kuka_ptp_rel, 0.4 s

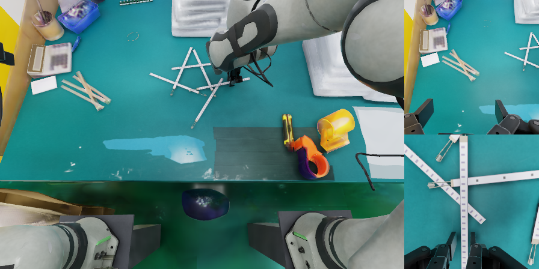R joints 21 36 0 -112 0 146 -84, 574 -128 14, -1 0 -100, 97 23 -1, 24. L joints 6 -63 5 -161 1 126 8, 348 394 398, 47 -1 -88, 0 -100 0, 88. Camera 67 -1 704, 37 -1 -93, -2 -100 0

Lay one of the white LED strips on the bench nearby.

R: PTP_REL {A1 -0.10, A2 0.22, A3 0.03, A4 0.08, A5 -0.05, A6 0.14, A7 -0.03}
R: GRIP(21.2)
L: GRIP(84.3)
